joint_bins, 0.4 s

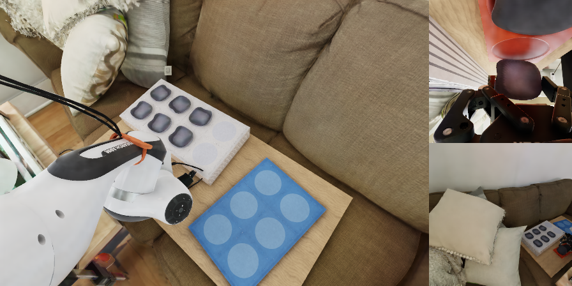R joints -86 75 28 -124 -9 141 -147, 271 -68 245, 0 84 -55, -100 -1 -1, 74. Camera 278 -518 880, 30 42 -86, 70 -71 -11

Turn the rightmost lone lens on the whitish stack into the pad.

132 127 124 128 121 141 132 99
